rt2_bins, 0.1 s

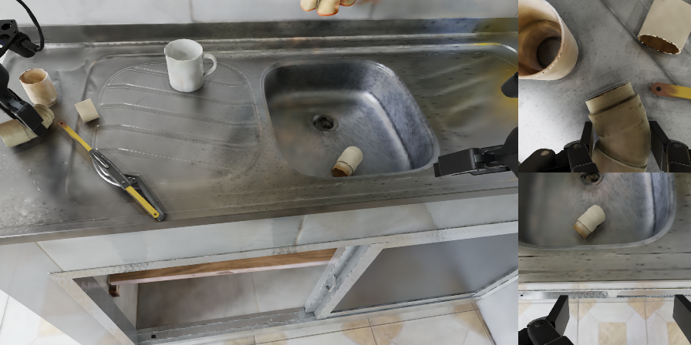R 371 -388 252, 48 2 -87, -1 -100 -3, 87. L 640 327 139, 16 -14 -98, -66 -75 0, 50. Camera 90 1 663, 59 -15 -79, -15 -99 7

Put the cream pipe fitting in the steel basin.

0 128 128 128 128 128 128 0 128 126 143 128 128 126 227
